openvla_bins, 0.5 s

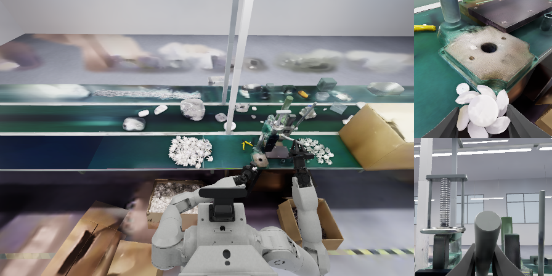R 516 20 944, -5 -99 14, 100 -4 7, 16. L 343 229 1231, 57 -27 77, 77 49 -40, 46. Camera 1126, 1 -64 -77

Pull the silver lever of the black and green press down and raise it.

126 86 128 61 131 124 25 87 154 125 128 128 130 112
